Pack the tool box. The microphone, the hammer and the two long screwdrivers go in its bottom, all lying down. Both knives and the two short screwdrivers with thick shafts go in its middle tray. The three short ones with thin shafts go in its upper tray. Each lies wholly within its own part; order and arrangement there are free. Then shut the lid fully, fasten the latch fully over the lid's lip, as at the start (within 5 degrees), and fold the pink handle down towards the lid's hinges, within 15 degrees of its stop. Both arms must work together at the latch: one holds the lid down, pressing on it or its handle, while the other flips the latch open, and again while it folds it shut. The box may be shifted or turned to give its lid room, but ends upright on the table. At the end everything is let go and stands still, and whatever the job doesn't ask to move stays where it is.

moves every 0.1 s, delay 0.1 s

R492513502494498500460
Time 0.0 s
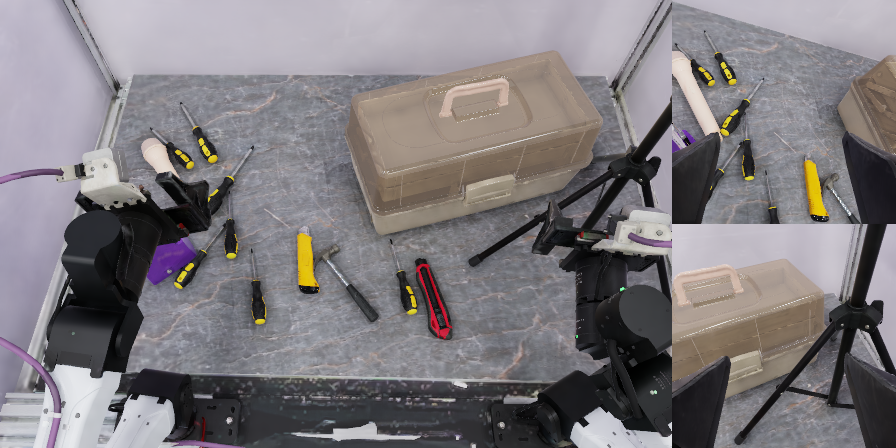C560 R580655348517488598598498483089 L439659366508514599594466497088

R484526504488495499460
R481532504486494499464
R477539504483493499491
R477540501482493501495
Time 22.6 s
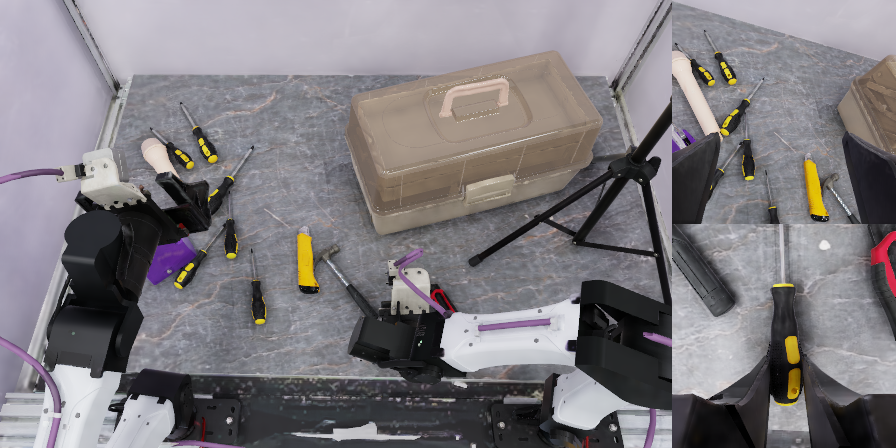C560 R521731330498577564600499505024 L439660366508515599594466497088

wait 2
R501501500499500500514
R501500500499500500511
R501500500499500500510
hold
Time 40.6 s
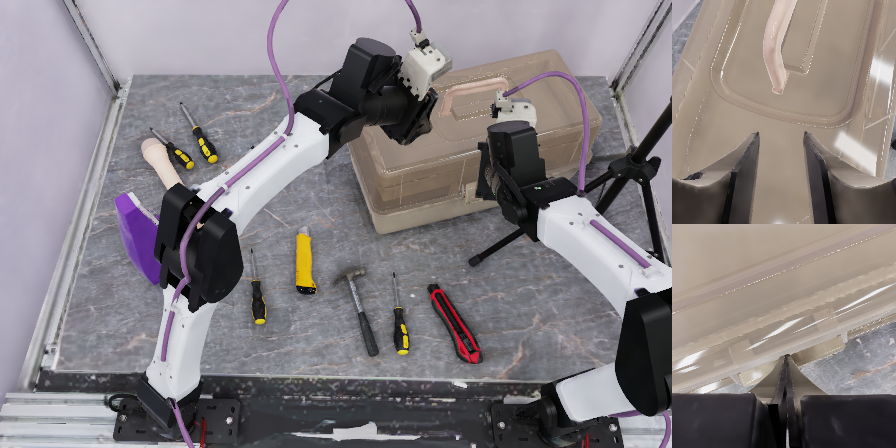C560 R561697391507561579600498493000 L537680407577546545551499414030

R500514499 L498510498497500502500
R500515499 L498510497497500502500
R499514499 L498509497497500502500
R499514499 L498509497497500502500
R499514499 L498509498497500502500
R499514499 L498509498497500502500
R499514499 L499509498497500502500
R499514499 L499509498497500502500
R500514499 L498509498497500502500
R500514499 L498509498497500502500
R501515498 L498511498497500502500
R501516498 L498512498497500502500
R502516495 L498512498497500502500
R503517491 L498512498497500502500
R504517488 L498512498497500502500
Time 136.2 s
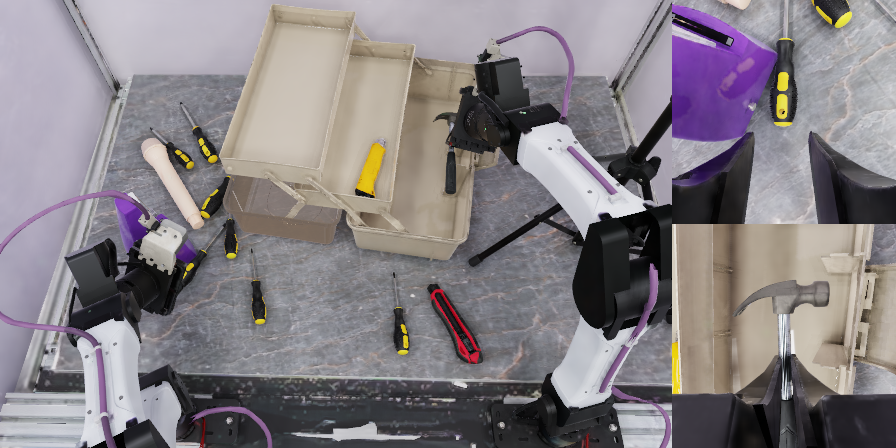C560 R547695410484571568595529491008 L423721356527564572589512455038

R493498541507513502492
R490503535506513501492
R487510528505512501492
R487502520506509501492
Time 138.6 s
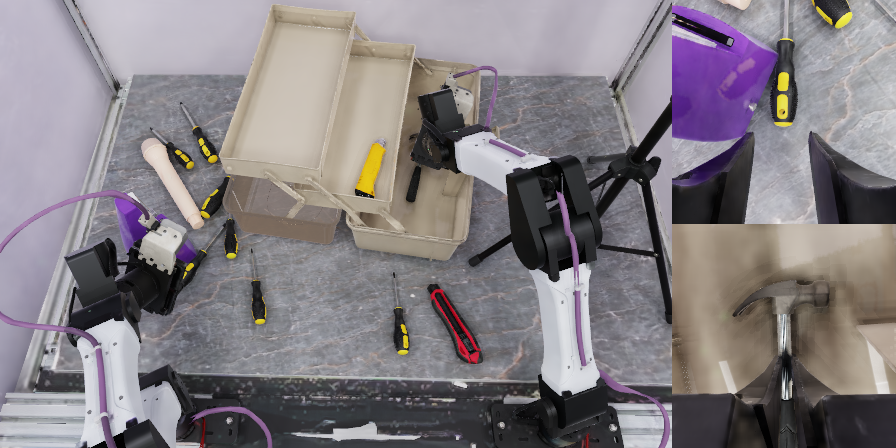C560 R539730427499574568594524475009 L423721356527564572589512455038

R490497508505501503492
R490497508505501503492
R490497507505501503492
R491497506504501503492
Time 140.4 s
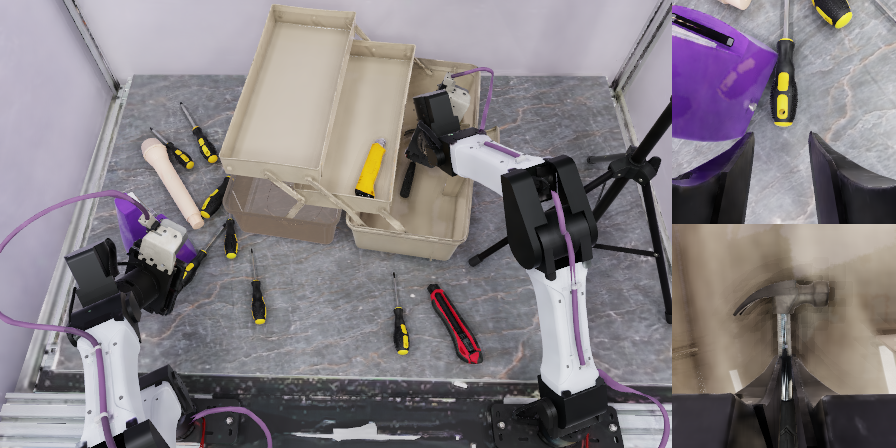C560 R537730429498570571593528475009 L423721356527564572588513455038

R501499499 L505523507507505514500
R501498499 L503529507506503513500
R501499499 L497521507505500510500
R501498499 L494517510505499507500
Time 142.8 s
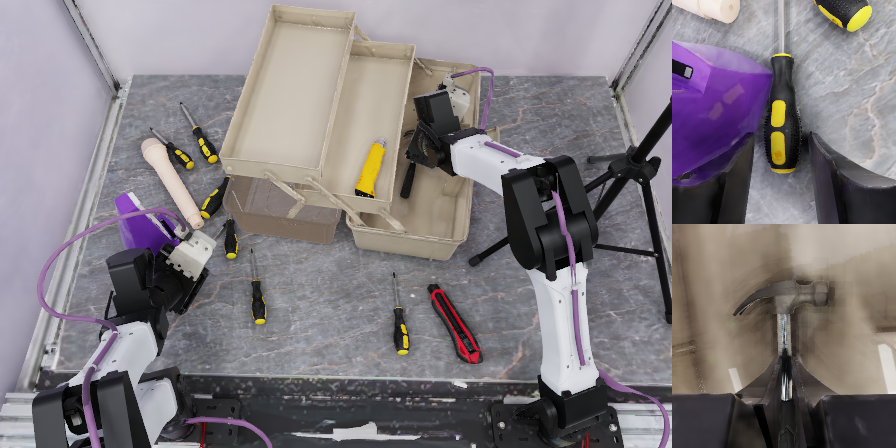C560 R536729429498571571593528475009 L425734363522561576582530452038

L501502498
L501502498
L501502498
L500501498
L500501498
L501501498499500500463
L501501498499500500463
L500500500500500500475
L500500500500500499477
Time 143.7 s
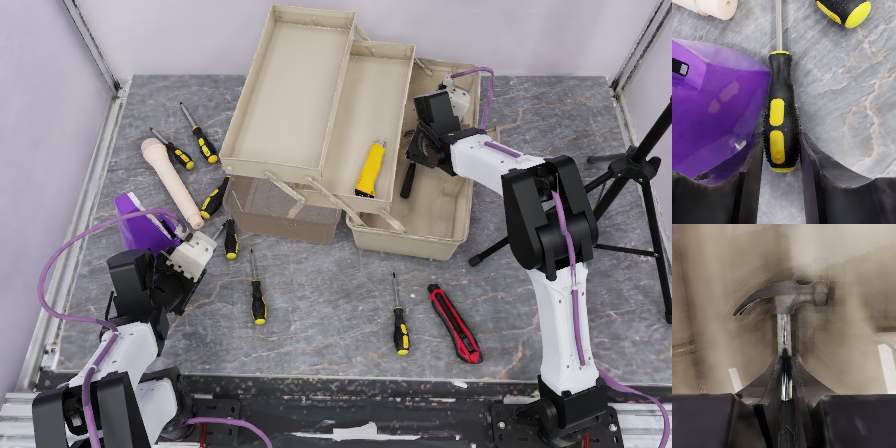C560 R536729429498571571593528475009 L425734363521562576582530452024

L500500500500500499477
L500500500500500499477
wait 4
L502500501
hold
hold
hold
R500499500500500500514 L501489493
R500499500500500500511 L500478485
R506481496500500500510 L499465479
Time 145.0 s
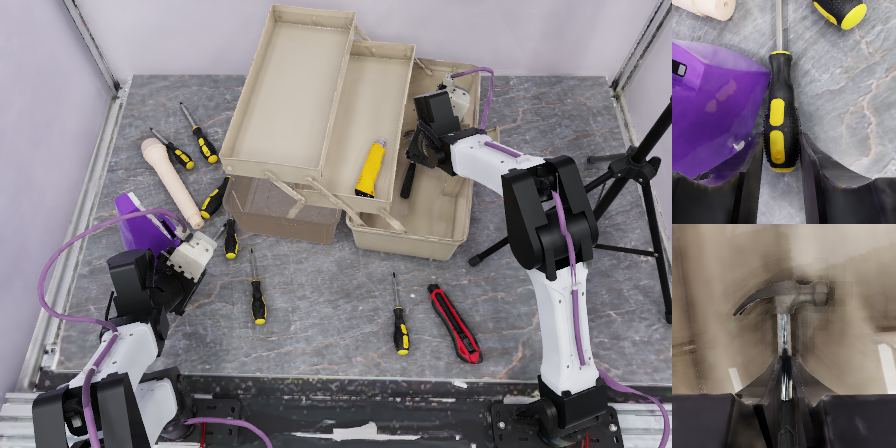C560 R536729429498571571593528475014 L426734362523562575582529451024

R513463493 L495454478
R518446489 L495443487498499499490
R520436488 L496438493494498496490
R520438484 L499433500492497494490
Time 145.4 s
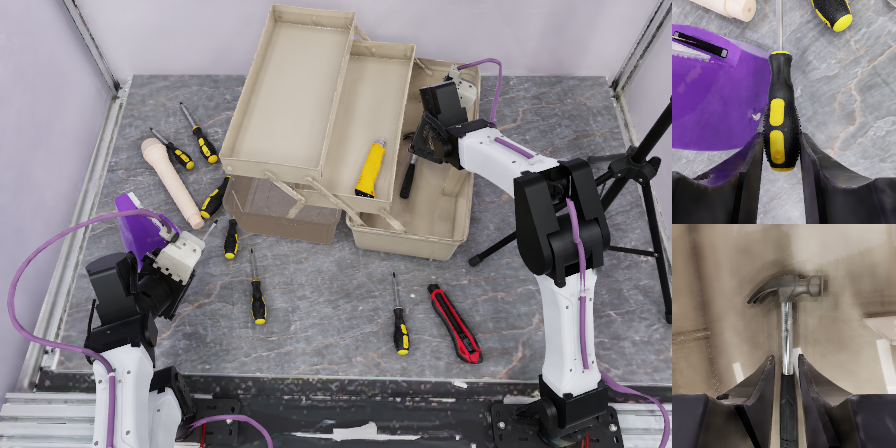C560 R539719426497571571592529475019 L425720357522559578584529454024

R517447479500498498500 L499432503491495492490
R506457468499495497500 L500431502491492491490
R495460459500493498500 L502429502491491491490
R490468454501492498500 L505435500492489492490
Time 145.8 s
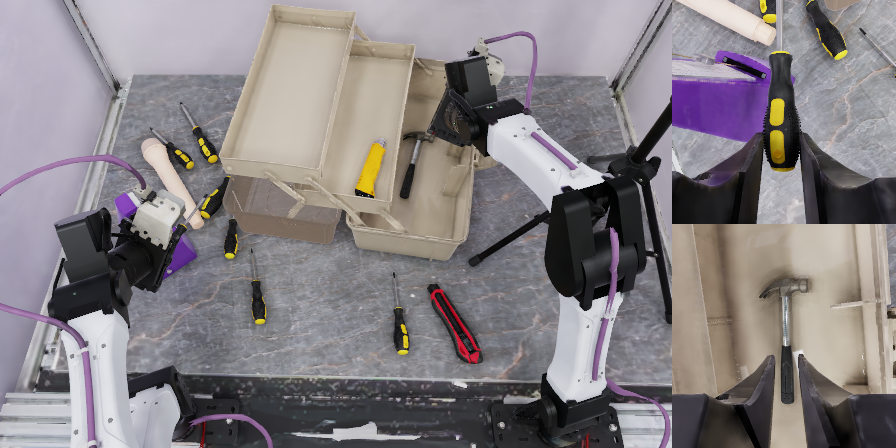C560 R544700420497568573592530476019 L425699359524564573588518455024

R486477452502491498500 L506443497492488494490
R485485457502491498500 L505451495492486496490
R488492459503491496500 L505457499495483498490
R489494460505491494500 L504460505498480501490
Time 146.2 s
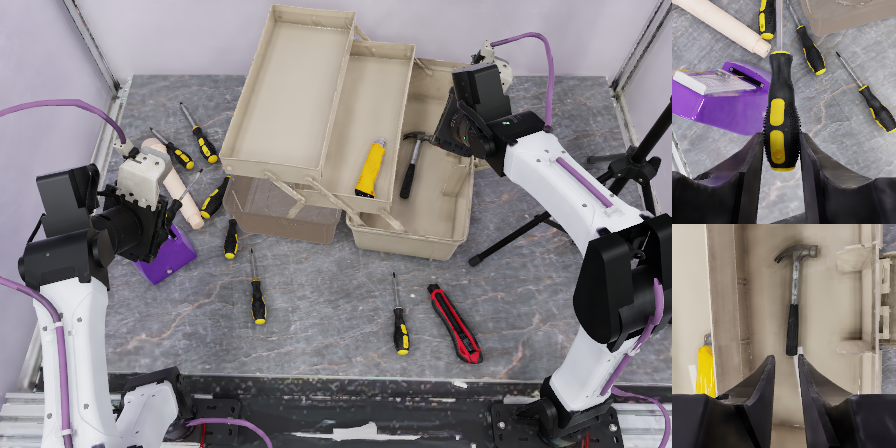C560 R541689405492566575594531483019 L428683360525568569592507461024

R491494460507491493500 L504463509501478502490
R489491462508492491500 L501466521505478502490
R489488466510494491500 L497467533510479502490
R489489468509495490500 L496470542513481502490
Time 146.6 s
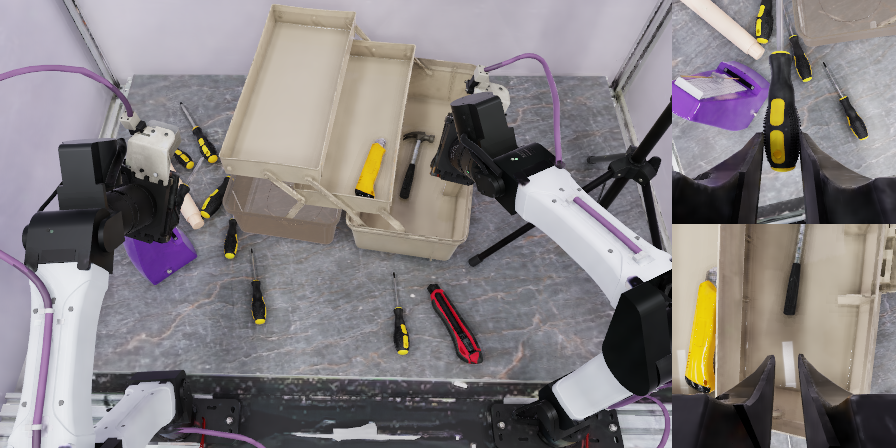C560 R538686390487564575596527493019 L434676362518570569596504472024

R491493466507496490500 L494467550515486502490
R493495465505498491500 L494460556516491501490
R496498464503499491500 L493456558516494500490
R499503461501499491500 L496455558515499500490
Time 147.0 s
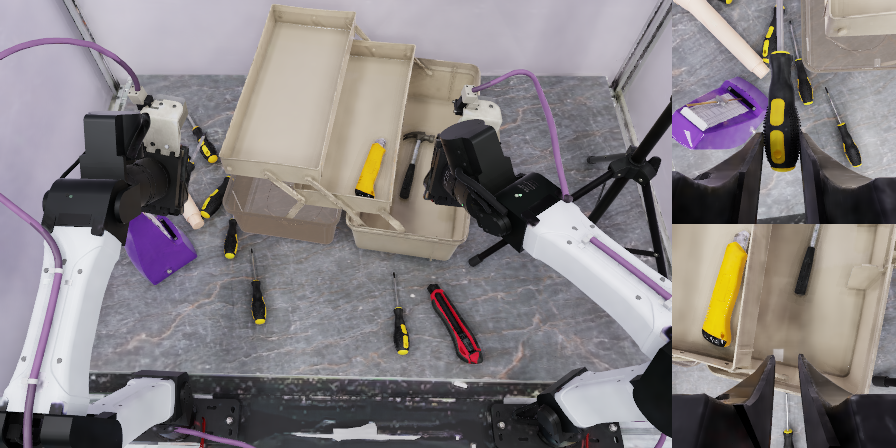C560 R533681377485559579598522503019 L436674374513570571598503480024

R502506460500500491500 L497456556514501500490
R504509459500500492500 L498457553513503499490
R505516460499499492500 L504458551511505499490
R506522461499498491500 L510459548510506499490
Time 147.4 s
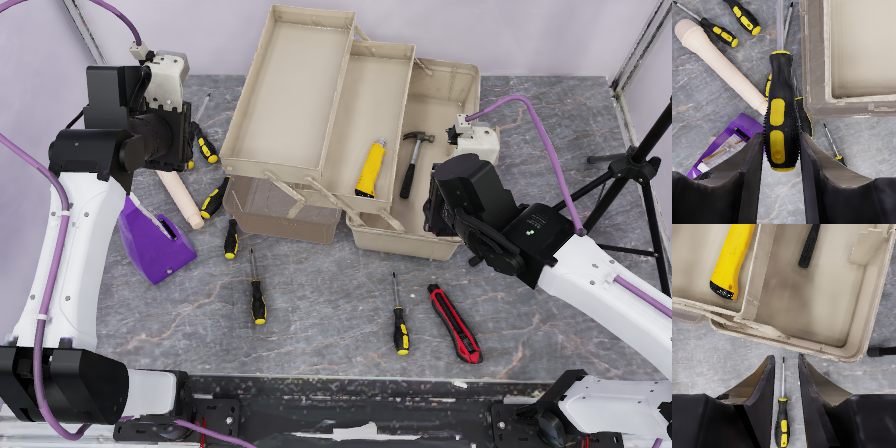C560 R532679363483558579598517509019 L438668389516567572598500479024

R506525463498497491500 L514460545509507499490
R505535471498495490500 L524465534507507500490
R504543480499494489500 L532469525505507501490
R504548486499493489500 L539472519504506501490
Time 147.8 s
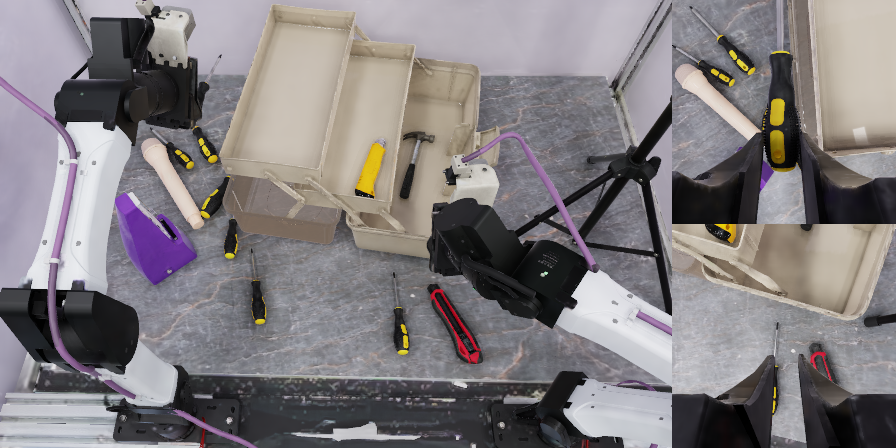C560 R533685351480561577598512516019 L443662402522565573596497473024

R503547489500492490500 L540474512504504501490
R502540490502490493500 L538477508504500501490
R502536489503489495500 L536479504503498502490
R505532484503488496500 L536478501505497502490
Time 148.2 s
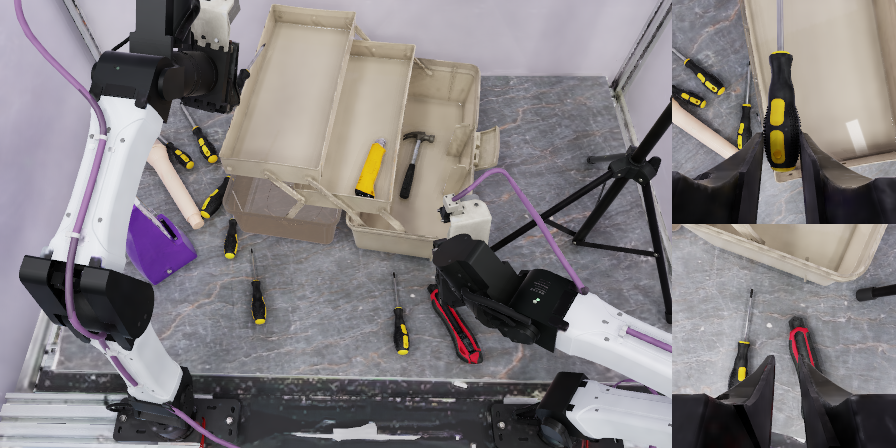C560 R537700344481566573597503523019 L459659405530566569593495464024

R506529479503488497500 L536478501506495502490
R508527476502489498500 L533481499506494503490
R511526475502490498500 L534481498507494503490
R514528475501491498500 L534481498508493503490
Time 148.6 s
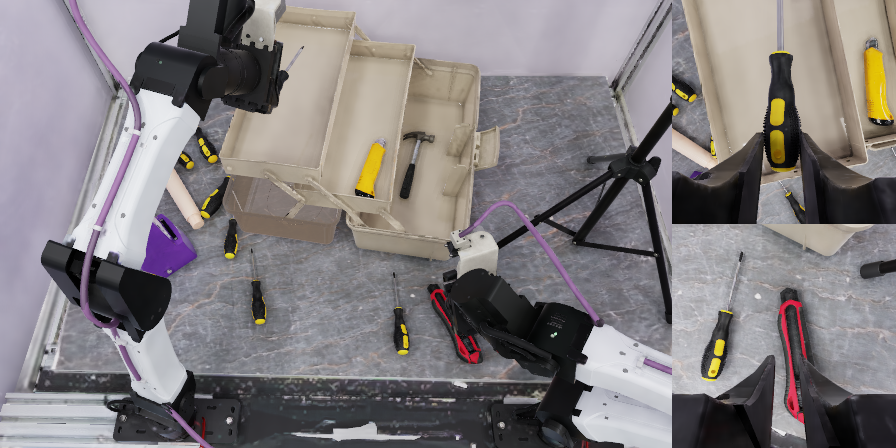C560 R541709337475565572595501533019 L474658402532567567592495461024

R517531474501491497500 L532483497508493503490
R513525481500494495500 L533483498509493502490
R508517489499496494500 L533485500510493502490
R503509498499499494500 L532487501511492502490
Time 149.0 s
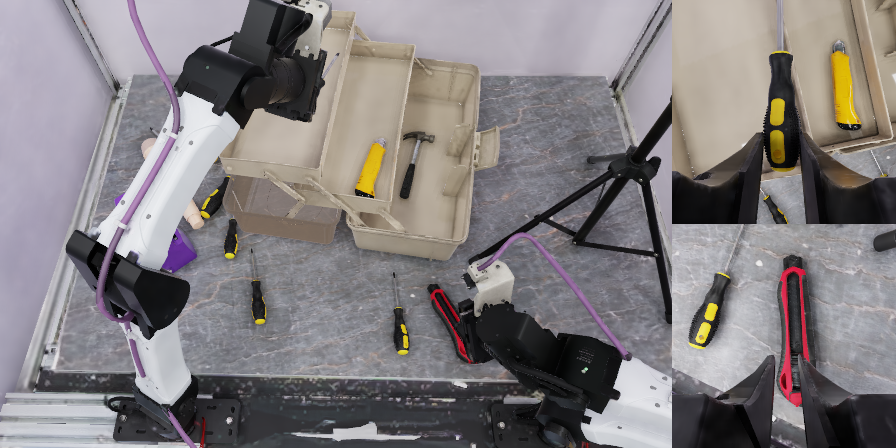C560 R545715329466561571591504541019 L488659398531567567592498460024

R503509501499501493500 L532491505512493503490
R502508501499501494500 L532494510513493503490
R502507501499501495500 L531494515514493502490
R502505502500501496500 L526501523513494503490
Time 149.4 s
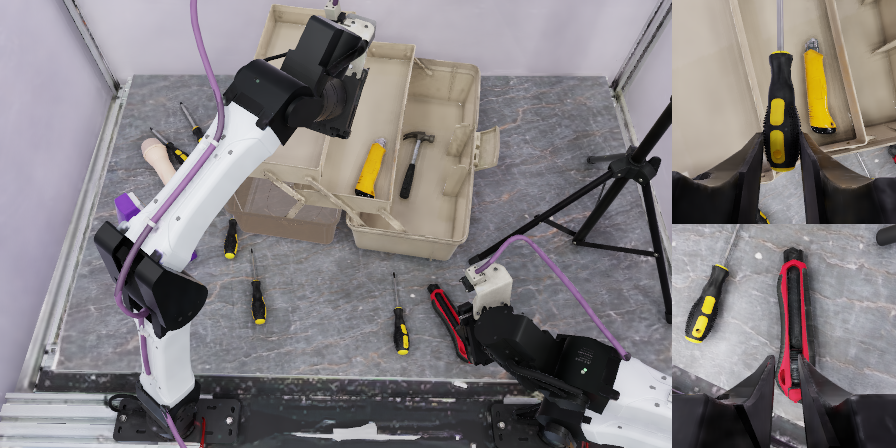C560 R545716329467564570591502541019 L500664395528568568592503460024

R501501502 L522506529513494503490
R500499502 L518508532512495503490
R499499502 L513511535512496504490
L510514535511497505490
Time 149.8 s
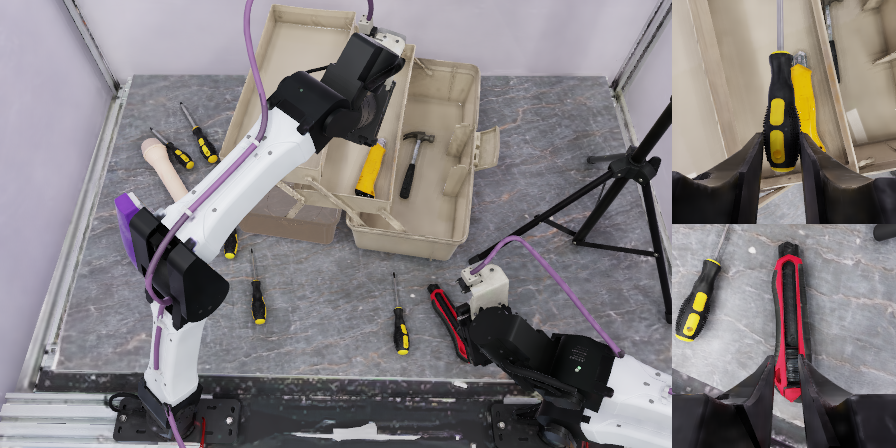C560 R546717329470565570591499541019 L508673399524568569592507461024

L508516535510498506490
L503520536510499506490
L500523537509500507490
L497517533509500506490
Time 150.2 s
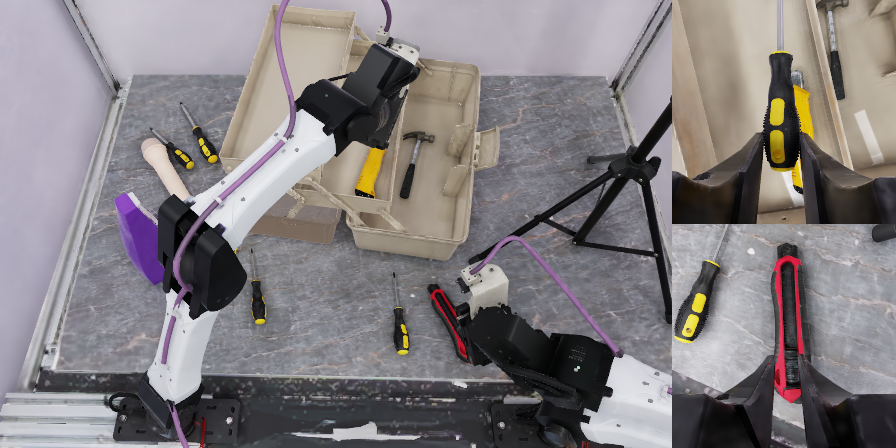C560 R545717329470564570591498541019 L513684405522569569591512460024

L496512533509499504490
L495511532509498503490
L495502526509498502490
L497504524509499502490
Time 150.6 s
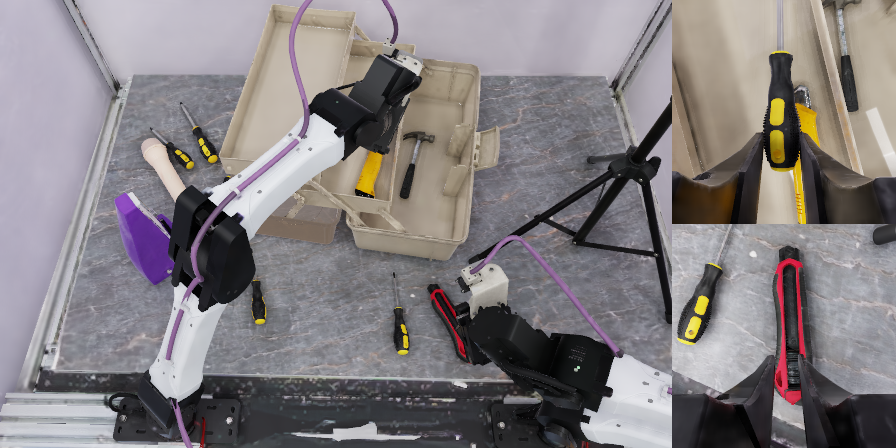C560 R545717329469564571591499541019 L513693411520569569590515458024

L497503522509499501490
L497504523508498501490
L496500521508498501490
L496499520508498501490
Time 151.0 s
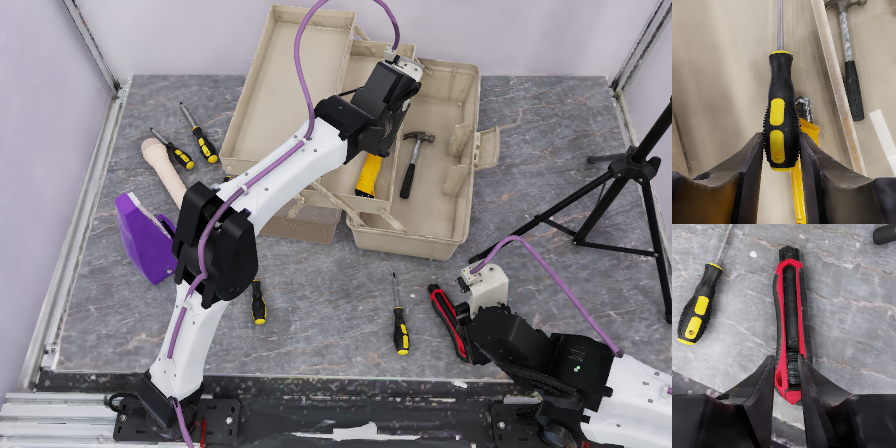C560 R545717329469564571591499541019 L514698413520569570589516458024

L496495519508498500490
L496494518508498500490
L496495519508498500490
L495497518507498501490
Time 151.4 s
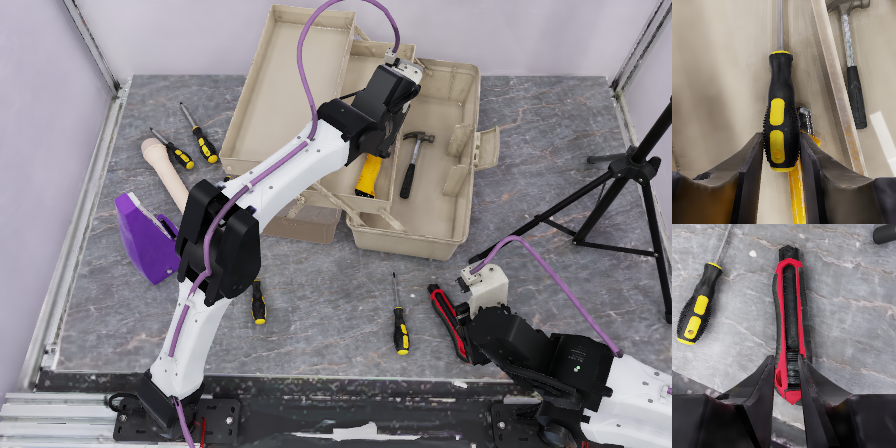C560 R545717329469564571591499541019 L514701415521568570589516458024

L495499517507498501490
L495501516506498502490
L494500514505498502490
L493500513505498503490
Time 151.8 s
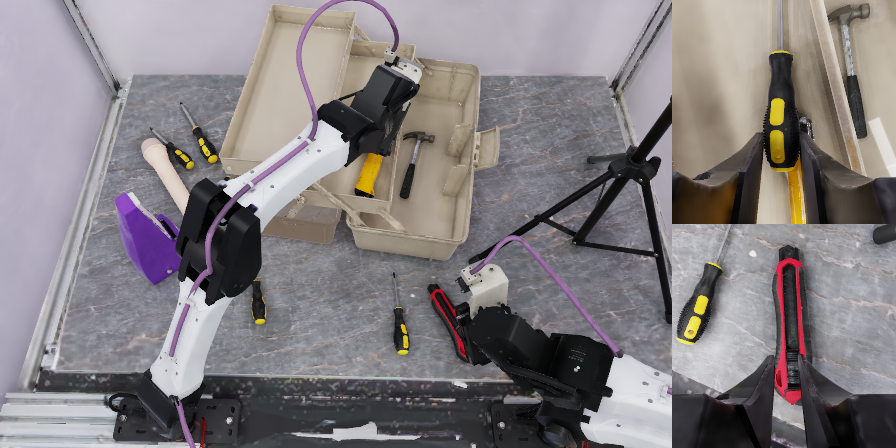C560 R545717329469564571591499541019 L515701417522566572590515459024

L493499511504498503490
L493499510504498503490
L493499510504498503490
L493499510504498503490
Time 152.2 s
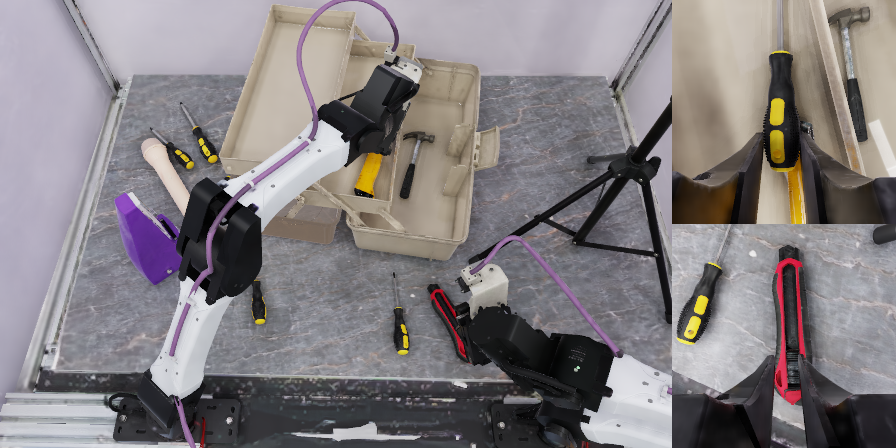C560 R545717329469564571591499541019 L515701418522566572590515459024

L493499509504498503490
L493498507503498503490
L494497504502498502490
L496496502
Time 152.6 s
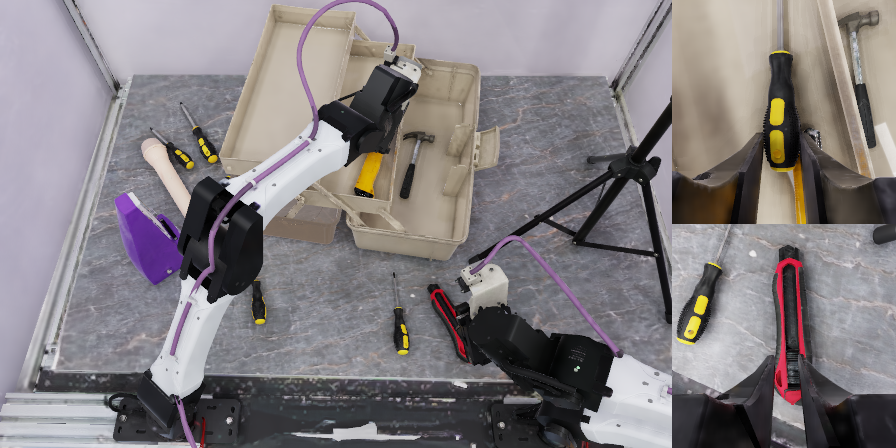C560 R545717329469564571591499541019 L514702420520565574590518460024

L498497501
L499497500
L500497500
L501497499
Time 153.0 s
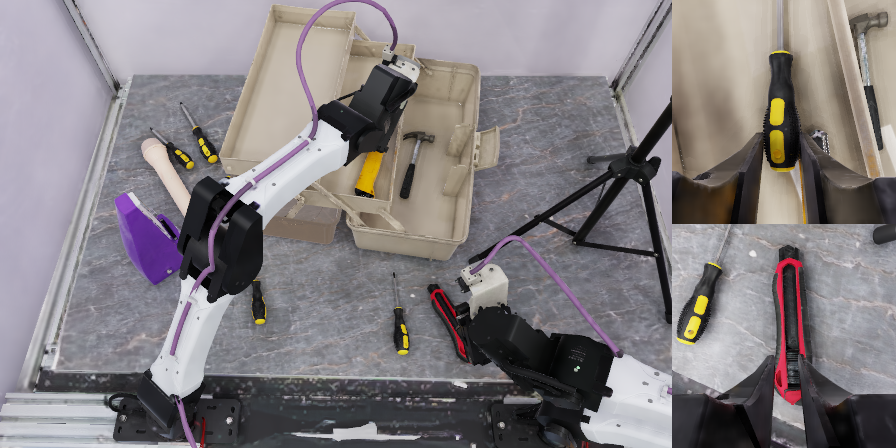C560 R545717329469564571591499541019 L513702420518564574590520461024

L501497499
L501497499
L501497499
L501498499
L501498499
L501498499
L501498499
R501500499500499500532 L501498499500500499514
R501500499500499500532 L501498499500500499511
R501500499500499500523 L500484493500500500510
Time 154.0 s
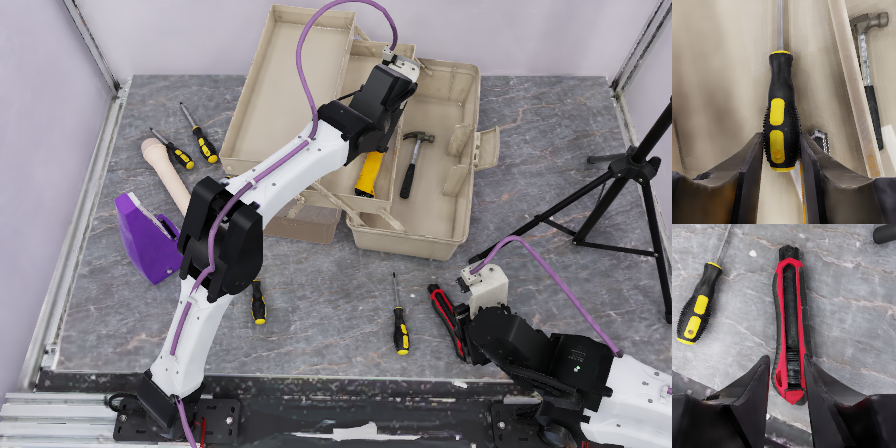C560 R545717329469564570591499541038 L513702420518564575590520461029

L499471486
L498464483
L497453476500500498500
L498441472501499496500
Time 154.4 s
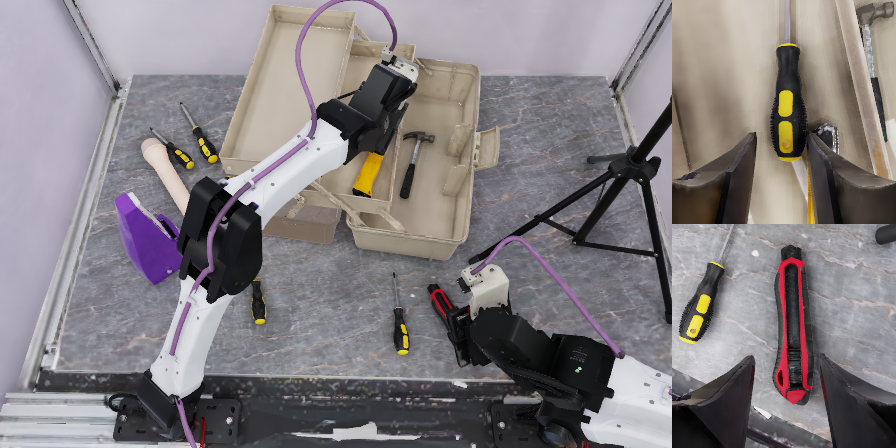C560 R545717329468564570591500541051 L511701419516566573590521461035

L501439471502499494500
L504440466502499493500
L503447461500498492500
L502455458498497493500
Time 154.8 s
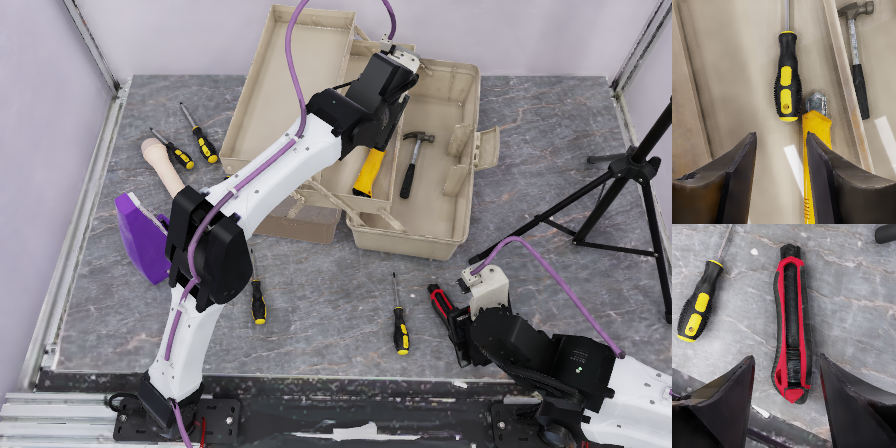C560 R545717329469564570591499542051 L511689411519566573590518460035

L501459455497496493500
L500462453496495493500
L498464454496495493500
L497467451497495492500
